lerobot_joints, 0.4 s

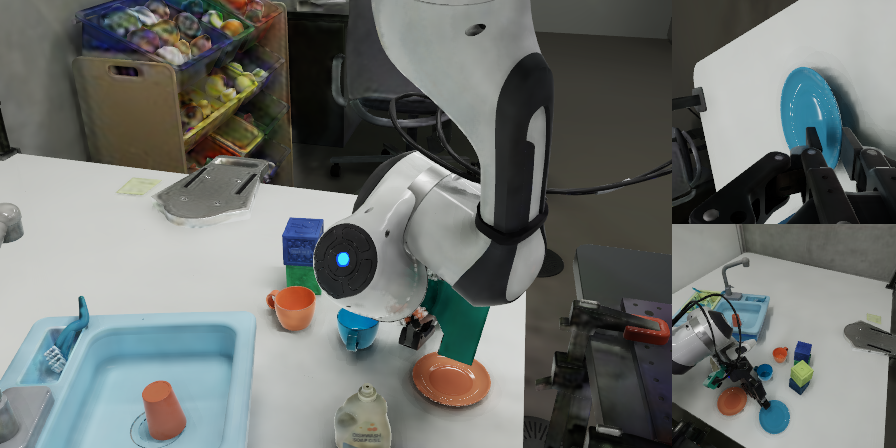R joints 21 53 -28 -129 -55 148 72, 373 -220 35, -24 -73 -64, 19 62 -77, 21. Camera 340 492 569, 22 -84 -50, -97 -25 0
{"j1.pos": 20.9, "j2.pos": 52.8, "j3.pos": -28.1, "j4.pos": -128.9, "j5.pos": -55.1, "j6.pos": 148.2, "j7.pos": 71.9, "grip.pos": 24}

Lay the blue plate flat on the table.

{"j1.pos": 21.1, "j2.pos": 53.5, "j3.pos": -27.7, "j4.pos": -128.1, "j5.pos": -54.6, "j6.pos": 148.1, "j7.pos": 72.1, "grip.pos": 23}
